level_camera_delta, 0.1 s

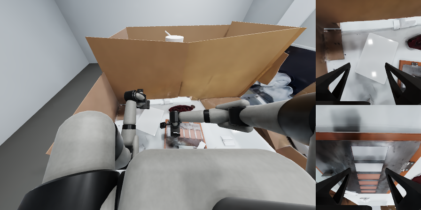R 132 656 333, 14 99 -1, 10 -1 100, 89. L -131 514 474, -1 87 48, 100 1 0, 89. Base. Camera 693, -1 72 69, 100 1 0

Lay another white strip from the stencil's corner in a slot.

R513483493502507503501 L500500500500500500500 B500500501
